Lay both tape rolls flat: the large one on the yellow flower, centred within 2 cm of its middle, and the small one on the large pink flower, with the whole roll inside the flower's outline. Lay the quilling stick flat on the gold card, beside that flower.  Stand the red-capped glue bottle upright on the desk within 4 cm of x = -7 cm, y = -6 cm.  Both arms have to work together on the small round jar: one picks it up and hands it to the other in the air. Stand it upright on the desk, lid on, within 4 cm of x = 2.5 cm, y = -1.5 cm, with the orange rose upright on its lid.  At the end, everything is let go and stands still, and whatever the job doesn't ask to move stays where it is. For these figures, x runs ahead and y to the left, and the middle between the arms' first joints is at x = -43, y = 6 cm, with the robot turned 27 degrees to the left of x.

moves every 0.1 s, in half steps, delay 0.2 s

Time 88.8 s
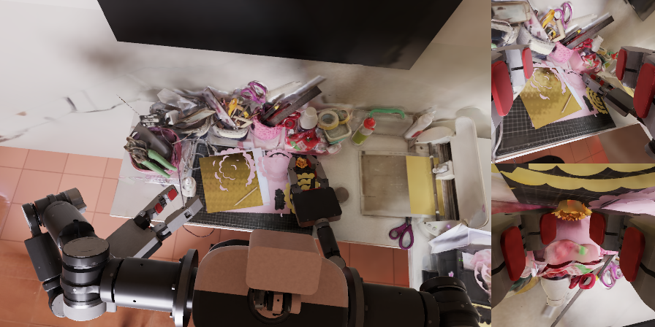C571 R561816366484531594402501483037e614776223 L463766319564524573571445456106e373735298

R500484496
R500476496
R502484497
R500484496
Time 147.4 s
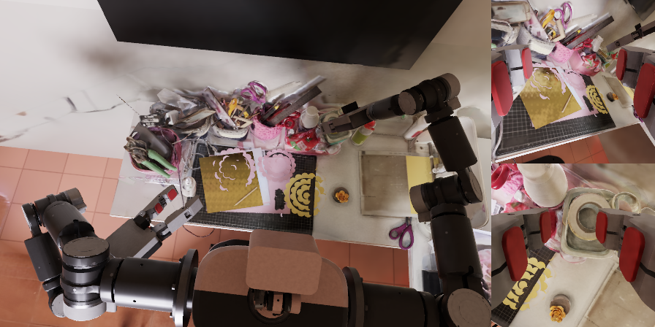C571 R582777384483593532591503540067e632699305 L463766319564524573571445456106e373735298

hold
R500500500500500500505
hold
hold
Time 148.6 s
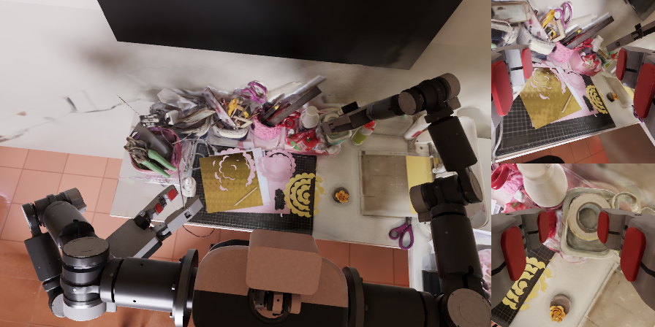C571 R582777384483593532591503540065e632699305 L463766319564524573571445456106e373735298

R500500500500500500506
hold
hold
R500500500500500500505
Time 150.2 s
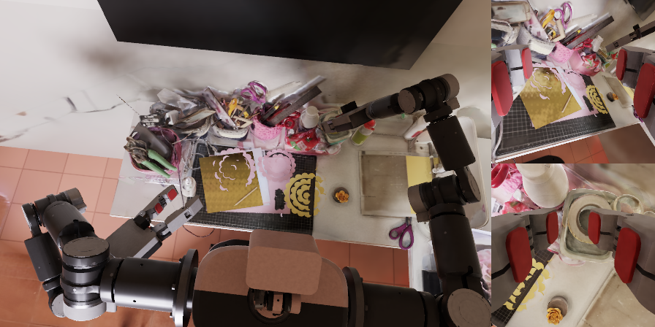C571 R581778385482593531590503543049e631699305 L463766319564524573571445456106e373735298

R496506502
R498504503
R498504503500498500500
R499504502500496500505
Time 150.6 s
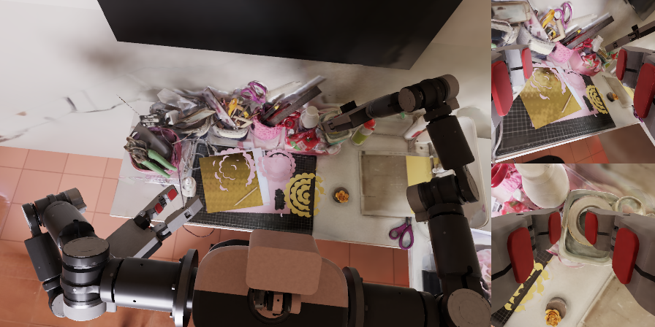C571 R581780386481593530589504545027e630699305 L463766319564524573571445456106e373735298

R499504502
R499504502
R499502502500498500507
R499502502
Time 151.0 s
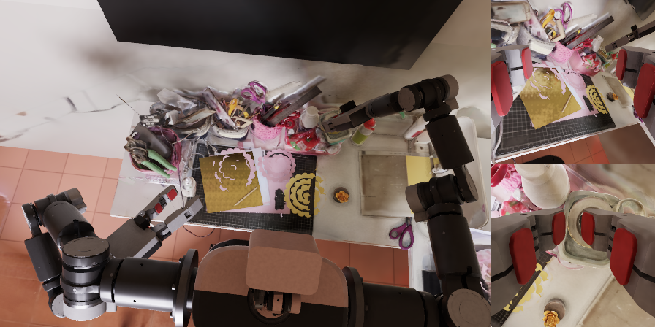C571 R581780386480593530588504546036e630698305 L463766319564524573571445456106e373735298

R498502503
R498504503500500500508
R499504502
R499504502
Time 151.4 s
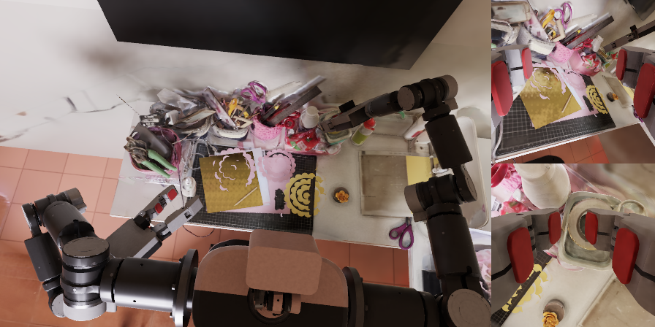C571 R580781387480593530588504547031e629698305 L463766319564524573571445456106e373735298

R496504502500500500505
hold
R500502500500500500506
hold
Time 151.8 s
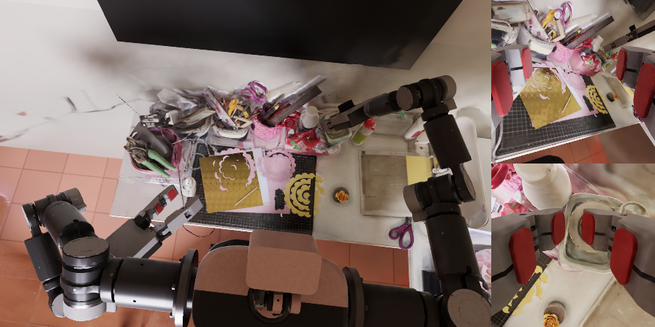C571 R580781387480593530588504547036e628698305 L463766319564524573571445456106e373735298

hold
R500500500500500500506
hold
hold
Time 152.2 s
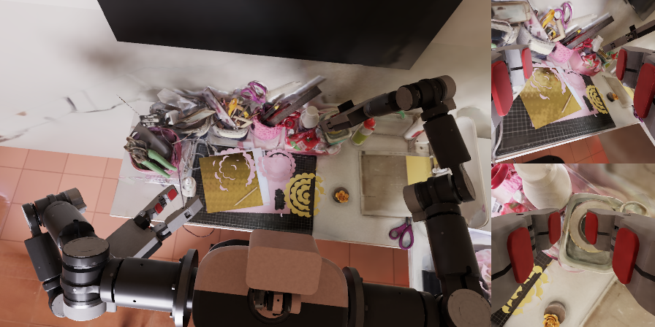C571 R580782387480593530588504547035e628698305 L463766319564524573571445456106e373735298

R500500500500500500508
hold
hold
R500500500500500500508
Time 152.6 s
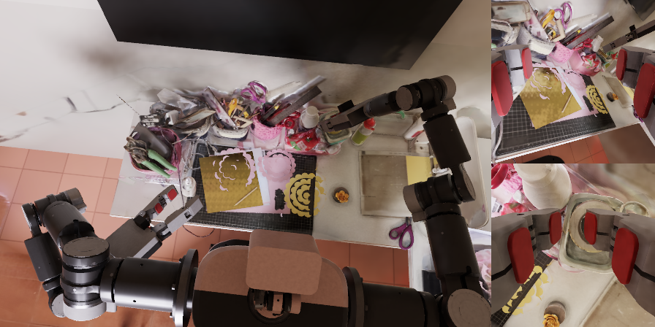C571 R580782387480593530588504547025e628698305 L463766319564524573571445456106e373735298

hold
hold
R500500500500500500508
hold
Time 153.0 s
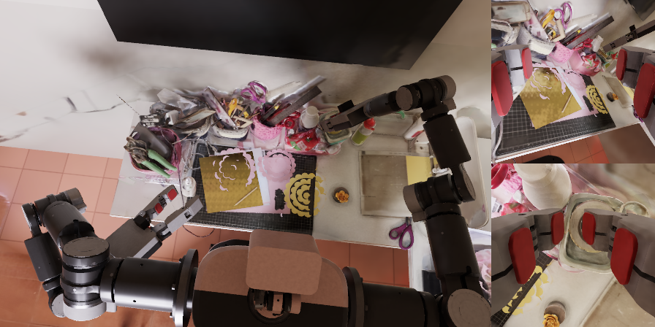C571 R580782387480593530588504547036e628698305 L463766319564524573571445456106e373735298

hold
hold
hold
hold
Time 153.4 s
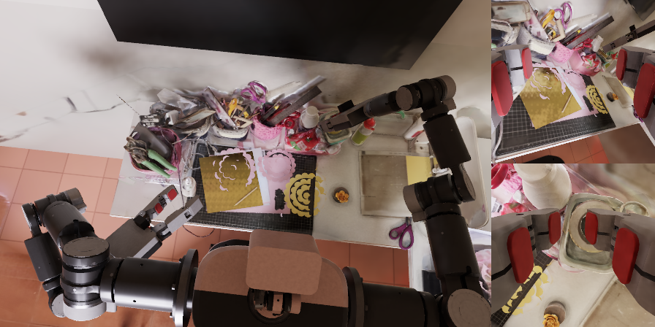C571 R580782387480593530588504547029e628698305 L463766319564524573571445456106e373735298

hold
hold
R500500500500500500505
hold
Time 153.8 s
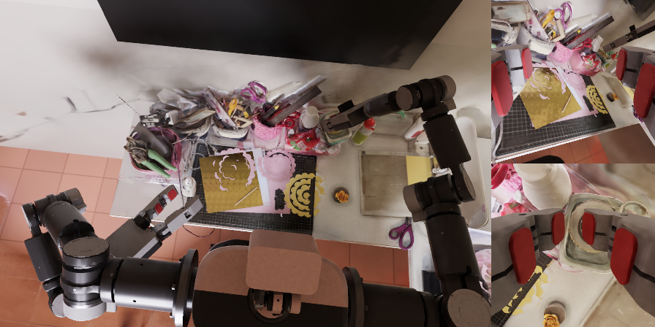C571 R580782387480593530588504547036e628698305 L463766319564524573571445456106e373735298

hold
R500500500500500500506
hold
hold
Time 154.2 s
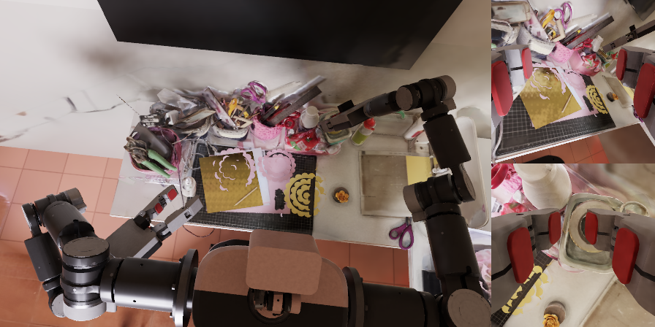C571 R580782387480593530588504547035e628698305 L463766319564524573571445456106e373735298

R500502500500500500508
hold
hold
R500500500500500500507
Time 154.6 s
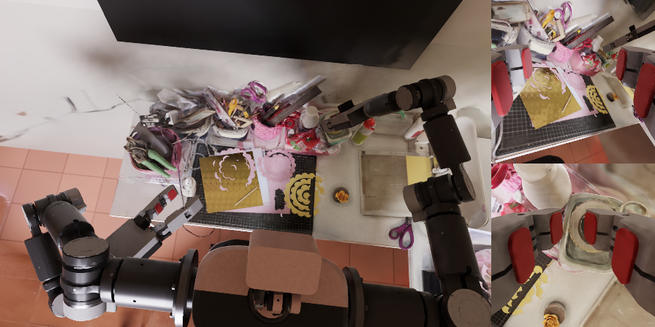C571 R580782387480593530588504547029e628698305 L463766319564524573571445456106e373735298

hold
hold
hold
hold
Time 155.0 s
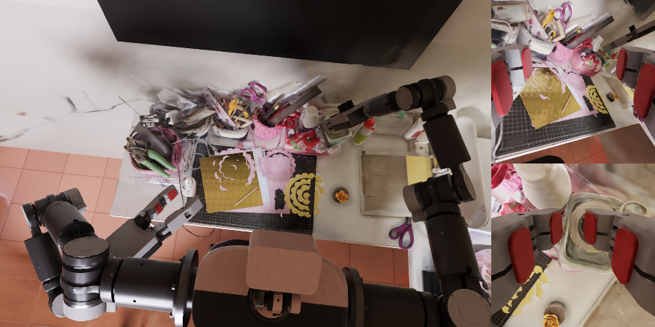C571 R580782387480593530588504547036e628698305 L463766319564524573571445456106e373735298

hold
hold
hold
R500500500500500500505
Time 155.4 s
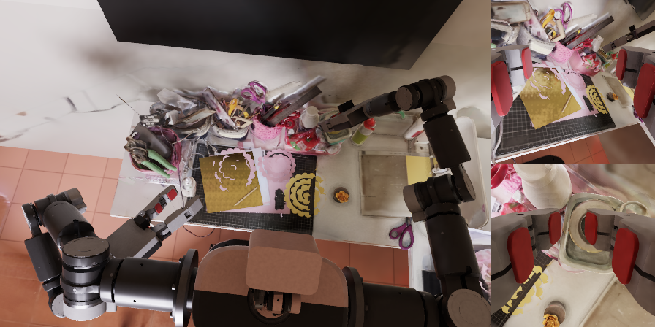C571 R580782387480593530588504547028e628698305 L463766319564524573571445456106e373735298

hold
hold
R500500500500500500505
hold
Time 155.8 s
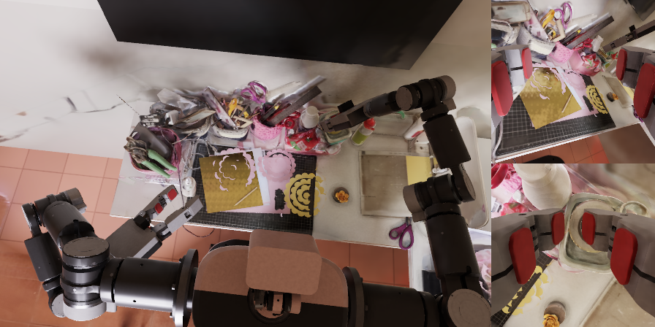C571 R580782387480593530588504547036e628698305 L463766319564524573571445456106e373735298

hold
R500500500500500500508
hold
hold
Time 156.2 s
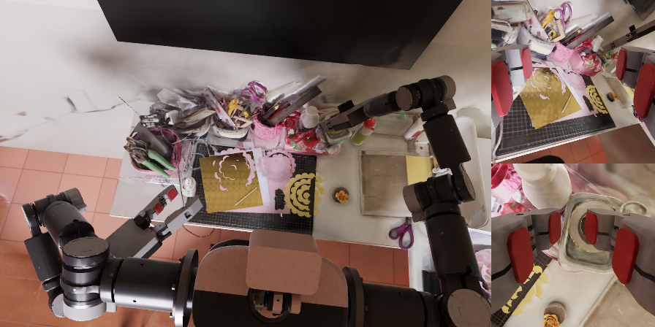C571 R580782387480593530588504547035e628698305 L463766319564524573571445456106e373735298

R500500500500500500508
hold
hold
R500500500500500500509
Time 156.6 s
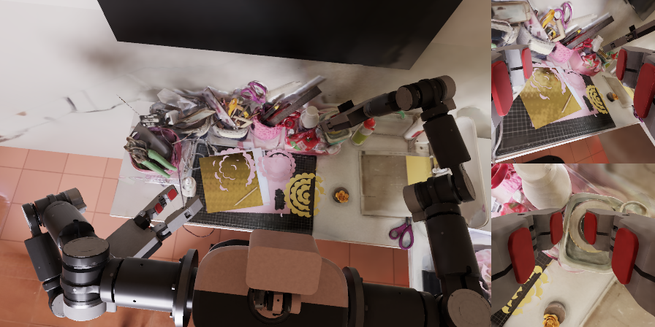C571 R580782387480593530588504547027e628698305 L463766319564524573571445456106e373735298

hold
hold
R500500500500500500506
hold
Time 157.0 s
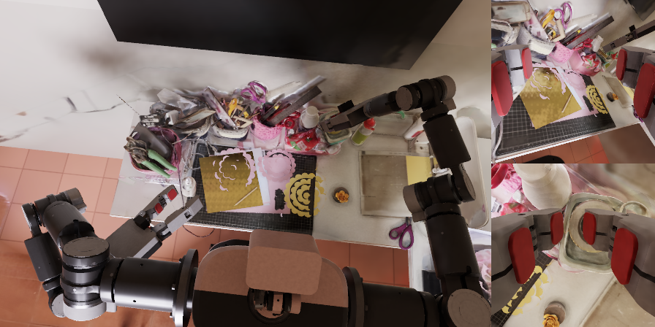C571 R580782387480593530588504547036e628698305 L463766319564524573571445456106e373735298

hold
hold
hold
R500500500500500500506
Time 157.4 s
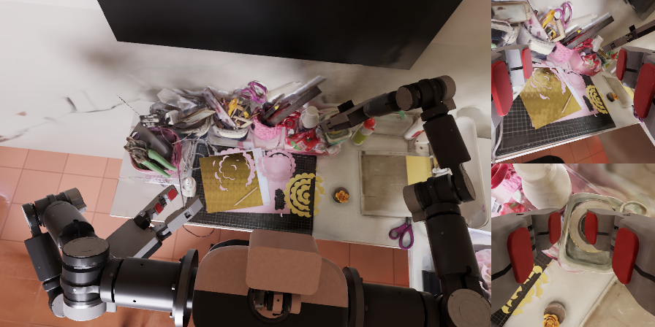C571 R580782387480593530588504547027e628698305 L463766319564524573571445456106e373735298

hold
hold
R500500500500500500509
hold
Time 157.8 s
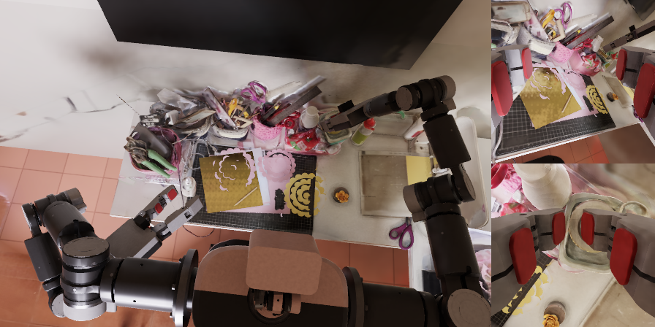C571 R580782387480593530588504547036e628698305 L463766319564524573571445456106e373735298

hold
R500500500500500500507
hold
hold
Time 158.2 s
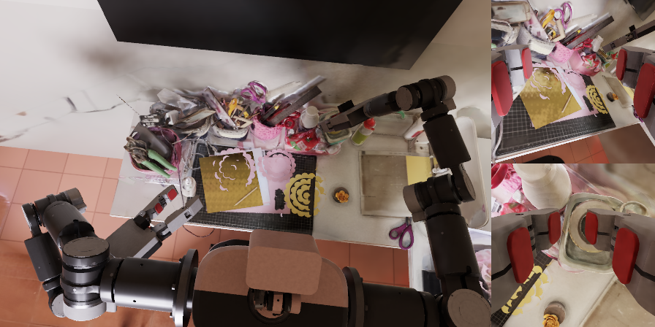C571 R580782387480593530588504547032e628698305 L463766319564524573571445456106e373735298

R500500500500500500506
hold
hold
hold
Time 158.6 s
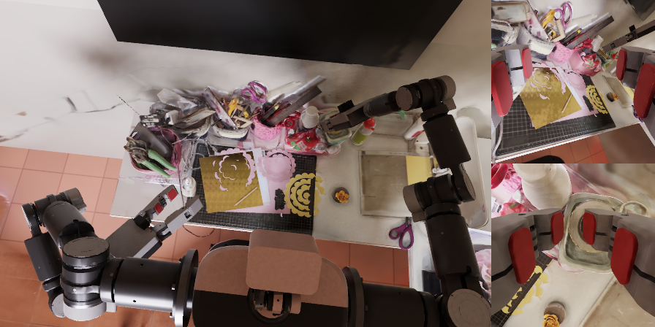C571 R580782387480593530588504547033e628698305 L463766319564524573571445456106e373735298

hold
R500500500500500500505
hold
hold
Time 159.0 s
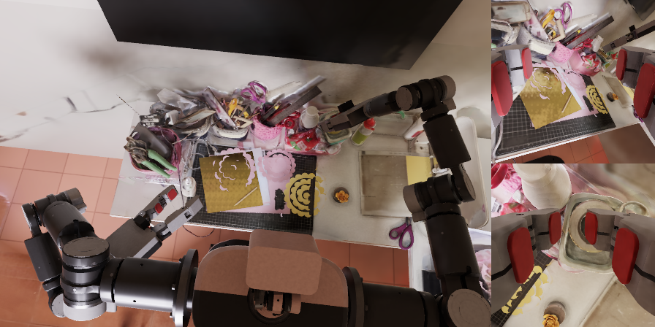C571 R580782387480593530588504547036e628698305 L463766319564524573571445456106e373735298

R500500500500500500505
hold
hold
R500500500500500500506
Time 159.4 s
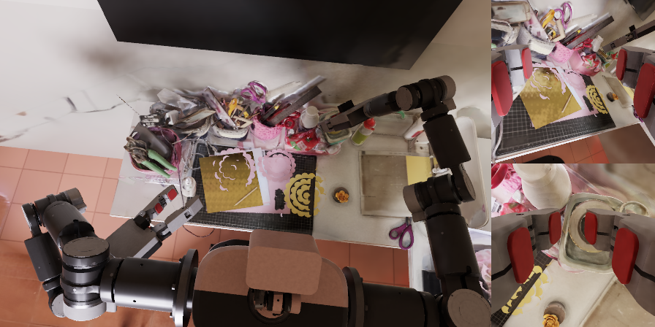C571 R580782387480593530588504547026e628698305 L463766319564524573571445456106e373735298

hold
hold
R500500500500500500506
hold
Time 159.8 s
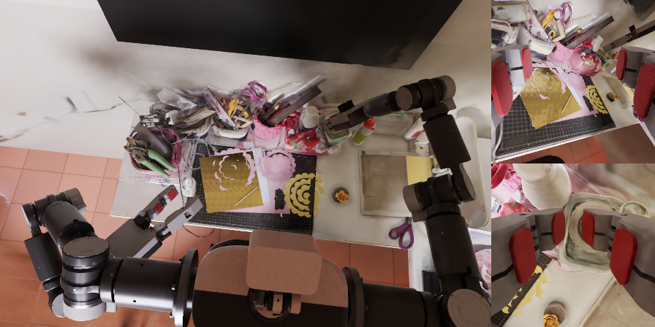C571 R580782387480593530588504547036e628698305 L463766319564524573571445456106e373735298

hold
R500500500500500500509
hold
hold
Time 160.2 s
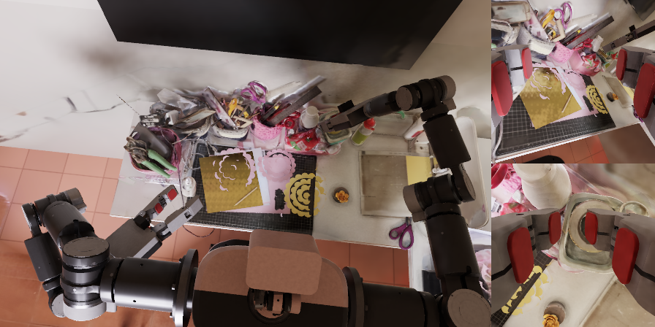C571 R580782387480593530588504547031e628698305 L463766319564524573571445456106e373735298

R502500501500500500507
hold
hold
hold
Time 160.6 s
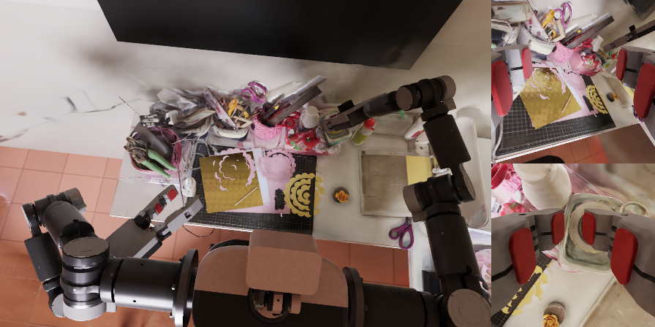C571 R580782387480593530588504547035e628698305 L463766319564524573571445456106e373735298

hold
R500500500500500500506
hold
hold
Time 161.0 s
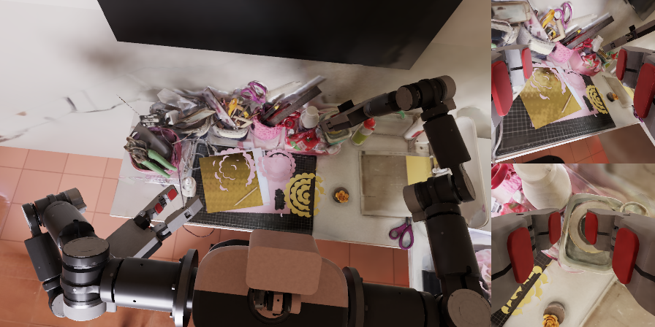C571 R580782387480593530588504547035e628698305 L463766319564524573571445456106e373735298

R500500500500500500506
hold
hold
R500500500500500500508
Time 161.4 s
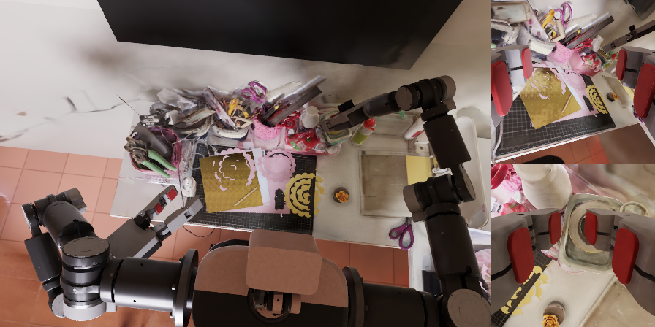C571 R580782387480593530588504547025e628698305 L463766319564524573571445456106e373735298

hold
hold
R500500500500500500509
hold
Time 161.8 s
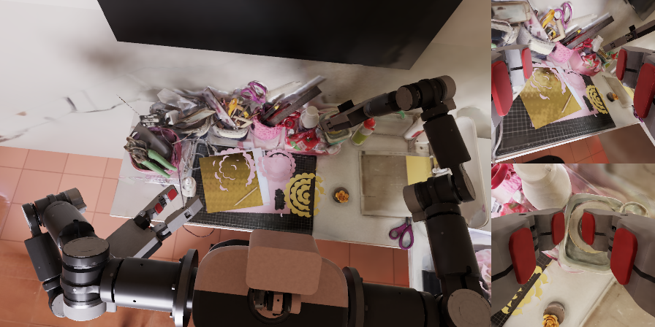C571 R580782387480593530588504547036e628698305 L463766319564524573571445456106e373735298

hold
R500500500500500500508
hold
hold
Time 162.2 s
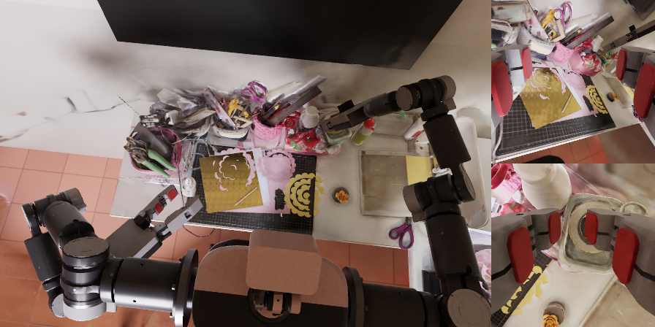C571 R580782387480593530588504547029e628698305 L463766319564524573571445456106e373735298

hold
hold
R500500500500500500506
hold
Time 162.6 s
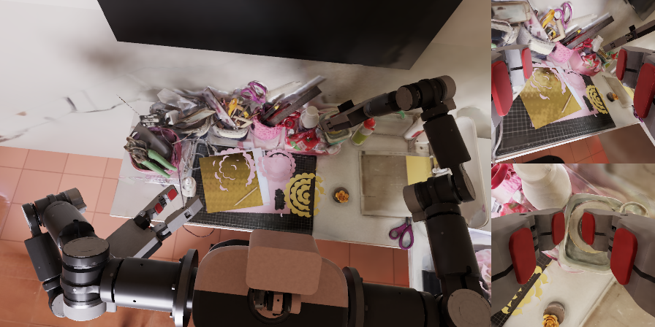C571 R580782387480593530588504547035e628698305 L463766319564524573571445456106e373735298

hold
R500500500500500500507
hold
hold
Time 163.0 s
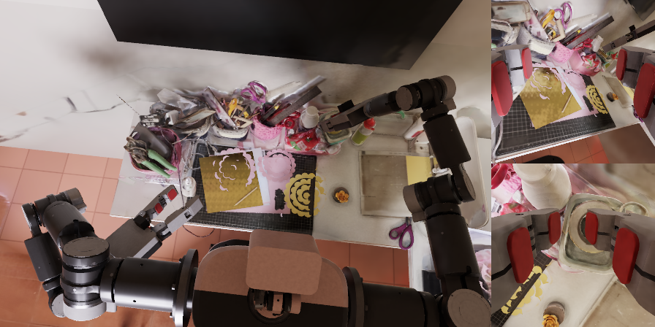C571 R580782387480593530588504547035e628698305 L463766319564524573571445456106e373735298

R500500500500500500508
hold
hold
R500500500500500500509
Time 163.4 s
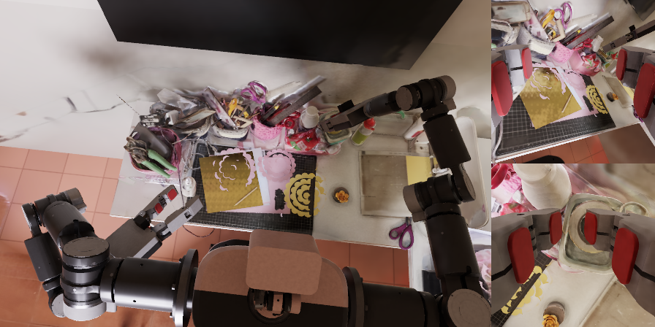C571 R580782387480593530588504547027e628698305 L463766319564524573571445456106e373735298

hold
hold
R500500500500500500506
hold
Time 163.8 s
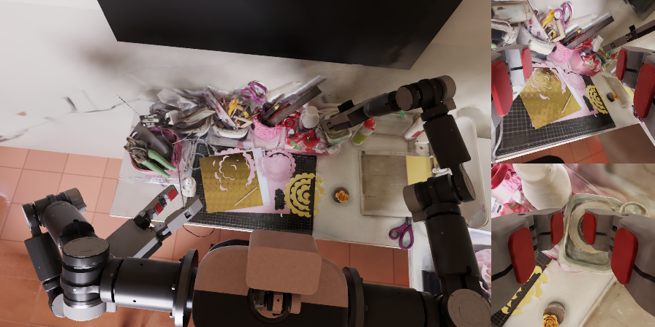C571 R580782387480593530588504547036e628698305 L463766319564524573571445456106e373735298

hold
hold
hold
R500500500500500500505
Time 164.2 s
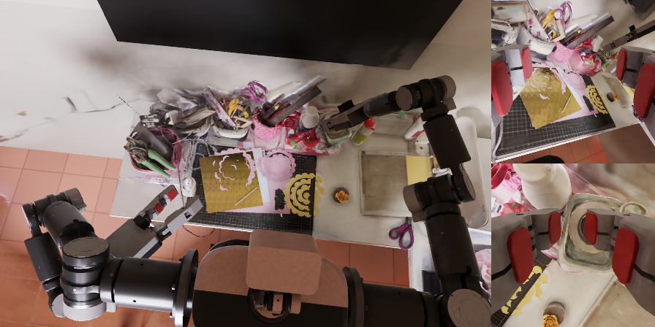C571 R580782387480593530588504547027e628698305 L463766319564524573571445456106e373735298

hold
hold
R501500498500500500506
hold
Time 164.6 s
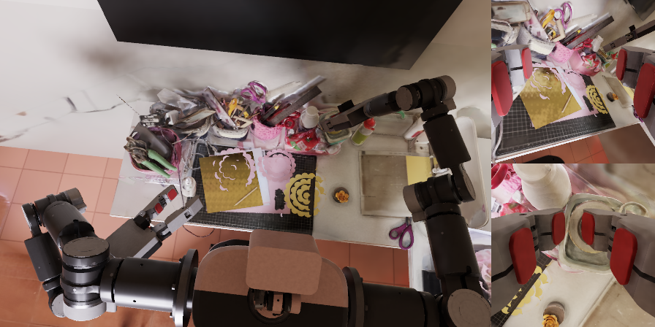C571 R580782387480593530588504547036e628698305 L463766319564524573571445456106e373735298

hold
R500500500500500500509
hold
hold
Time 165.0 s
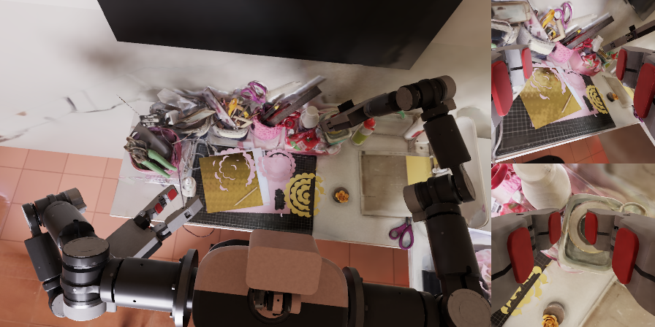C571 R580782387480593530588504547033e628698305 L463766319564524573571445456106e373735298

R500500500500500500507
hold
hold
R500500500500500500507
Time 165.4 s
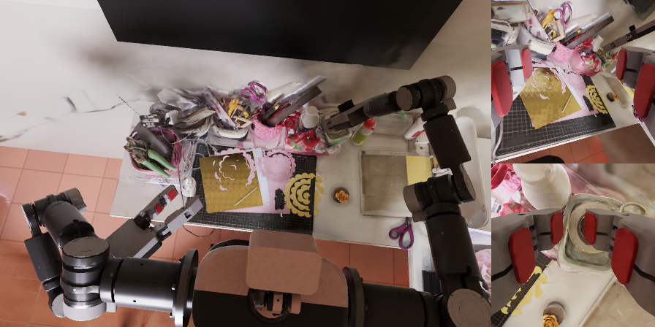C571 R580782387480593530588504547029e628698305 L463766319564524573571445456106e373735298

hold
R500500500500500500505
hold
hold
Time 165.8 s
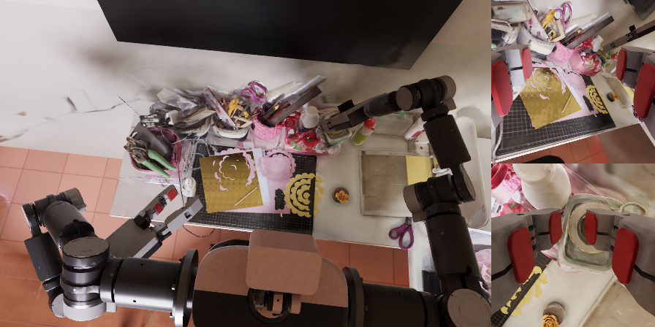C571 R580782387480593530588504547036e628698305 L463766319564524573571445456106e373735298

R500500500500500500505
hold
hold
R500500500500500500506
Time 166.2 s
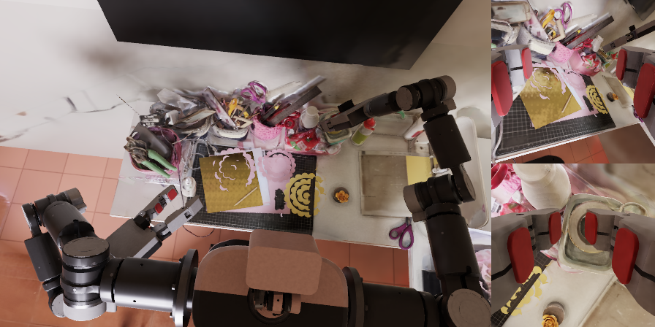C571 R580782387480593530588504547026e628698305 L463766319564524573571445456106e373735298

hold
hold
R500500500500500500509
hold
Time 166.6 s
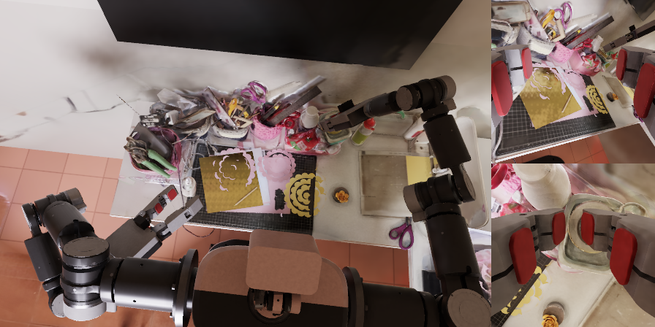C571 R580782387480593530588504547036e628698305 L463766319564524573571445456106e373735298

hold
R500500500500500500508
hold
hold
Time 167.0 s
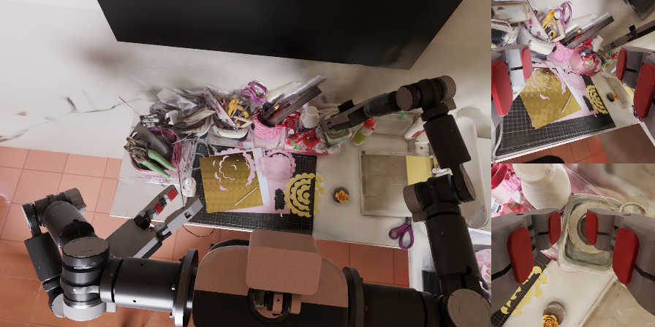C571 R580782387480593530588504547032e628698305 L463766319564524573571445456106e373735298

R500500500500500500507
hold
hold
R500500500500500500505
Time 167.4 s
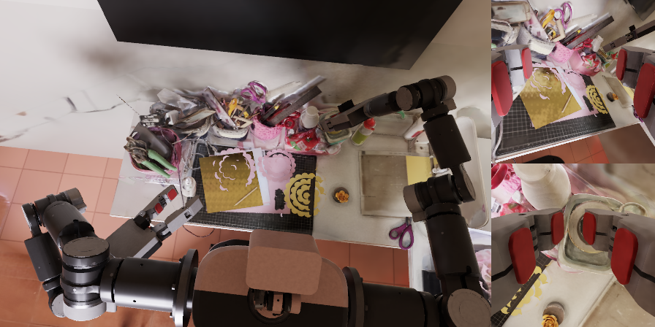C571 R580782387480593530588504547032e628698305 L463766319564524573571445456106e373735298

hold
hold
hold
hold
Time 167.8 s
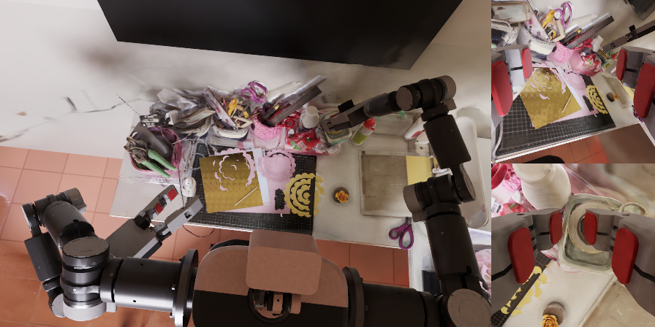C571 R580782387480593530588504547036e628698305 L463766319564524573571445456106e373735298

hold
R499498502498502506500
R500496504497504512500
R502498504498504515510
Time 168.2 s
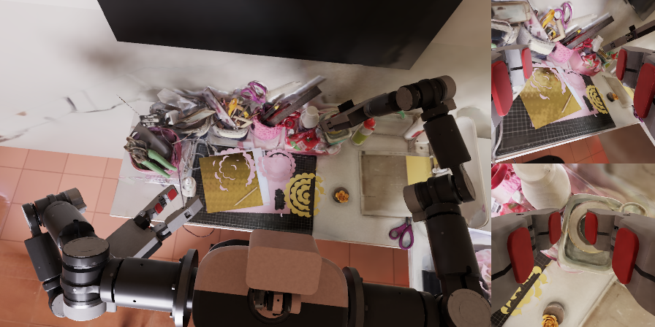C571 R579781387478593530588506547026e629699305 L463766319564524573571445456106e373735298

R501500503498504515500
R502504504499506513500
R501504503499506513509
R502504501498502511500
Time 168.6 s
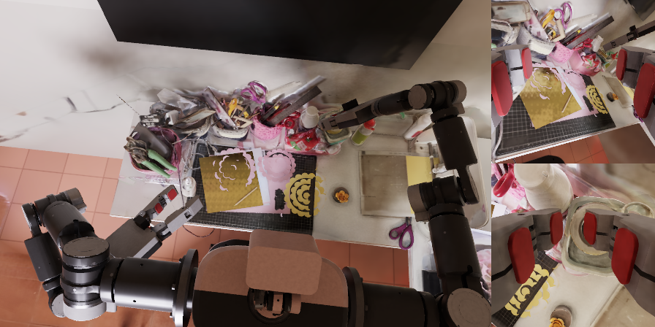C571 R579781388469591529588516544039e633701305 L463766319564524573571445456106e373735298

R502504501497502508500
R502504501498504506506
hold
hold
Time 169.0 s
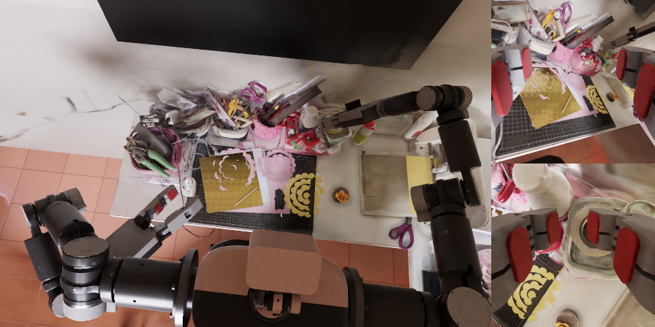C571 R580782388464589529588522542035e635703304 L463766319564524573571445456106e373735298

hold
hold
hold
R499500502500500500505
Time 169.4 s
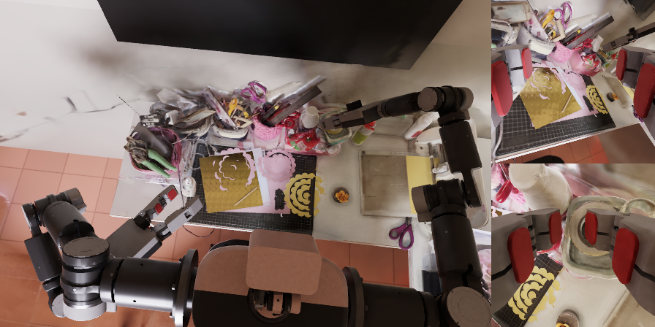C571 R580782388464589529588522542036e636704304 L463766319564524573571445456106e373735298

hold
hold
R500500500500500500507
hold
